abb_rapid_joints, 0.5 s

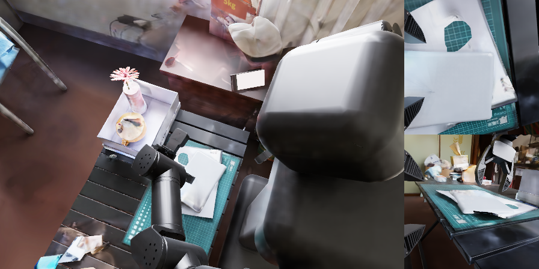R joints 41 -9 -14 -76 -37 28 71, 72 -191 53, 60 75 -26, -5 -29 -96, 59. L joints -45 6 -85 -64 -8 39 -64, 314 -55 43, -30 -17 -94, -93 28 25, 73. Camera 154 202 1102, 13 -37 -92, -94 -33 0
T_ROB_R: MoveAbsJ [40.8,-8.7,-14.2,-76.1,-37.1,27.5,71.3], vmax, fine, tool0;
T_ROB_R: g_MoveTo 58.9;
T_ROB_L: MoveAbsJ [-45.3,6.0,-84.7,-64.3,-7.8,38.9,-63.9], vmax, fine, tool0;
T_ROB_L: g_MoveTo 73.0;

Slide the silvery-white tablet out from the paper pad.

T_ROB_R: MoveAbsJ [37.5,-9.2,-8.0,-62.3,-44.8,21.2,73.1], vmax, fine, tool0;
T_ROB_R: g_MoveTo 59.0;
T_ROB_L: MoveAbsJ [-45.3,6.8,-85.1,-64.4,-7.3,38.7,-63.2], vmax, fine, tool0;
T_ROB_L: g_MoveTo 72.5;
